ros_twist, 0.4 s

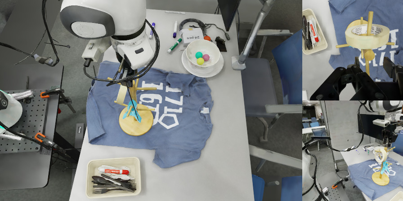R 568 -29 382, -2 0 -100, 32 95 -1, 50. Camera 597 -419 997, 4 44 -90, 100 -7 1

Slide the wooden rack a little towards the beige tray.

twist: {linear: {x: 0.000, y: 0.000, z: -0.038}, angular: {x: 0.00, y: 0.00, z: 0.00}}
gripper: {position: 0.050}
